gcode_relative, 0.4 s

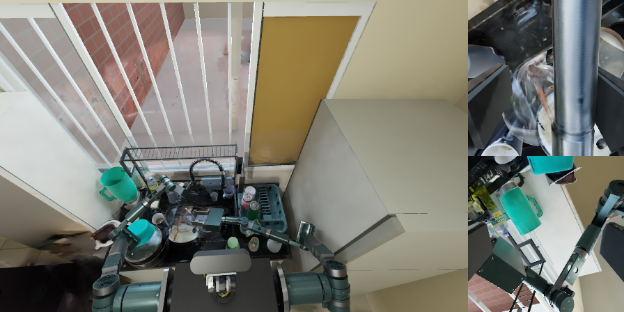R 397 166 444, 16 99 -7, -86 17 48, 80. L 595 282 386, 21 -14 -97, -52 -85 1, 50. Camera -73 -21 1544, 65 -4 -76, -6 -100 1

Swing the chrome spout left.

T2 G91 G1 X14.4 Y14.6 Z-0.2 A0.3 B0.3 C-9.9 S50.0
